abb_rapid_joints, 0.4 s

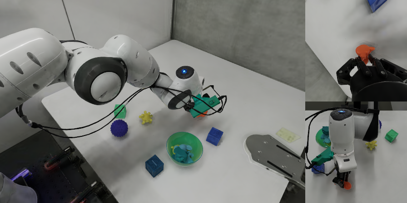R joints -4 76 -4 -66 10 169 -76, 826 -108 42, 46 -6 -88, -78 43 -44, 37. Camera 177 -398 722, 52 51 -68, 70 -72 0
MoveAbsJ [-4.2,75.5,-3.8,-66.4,10.2,169.1,-76.0], vmax, fine, tool0;
g_MoveTo 37.0;

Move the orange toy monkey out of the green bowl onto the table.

MoveAbsJ [-4.3,77.7,-3.9,-63.8,10.3,169.9,-75.6], vmax, fine, tool0;
g_MoveTo 0.3;
